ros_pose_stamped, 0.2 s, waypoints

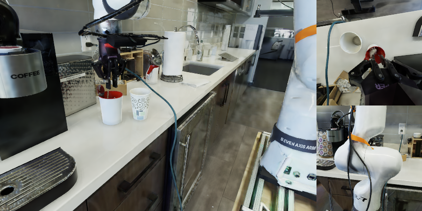R 585 174 154, -1 0 -100, 10 99 0, 26. Camera 79 645 371, 49 -77 -40, -83 -55 5
pose: {position: {x: 0.5849, y: 0.1739, z: 0.1545}, orientation: {x: -0.052, y: -0.999, z: 0.000, w: 0.007}}
gripper: {position: 0.0257}

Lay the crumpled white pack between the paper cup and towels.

pose: {position: {x: 0.5797, y: 0.1728, z: 0.1208}, orientation: {x: -0.057, y: -0.998, z: 0.000, w: 0.001}}
gripper: {position: 0.0256}
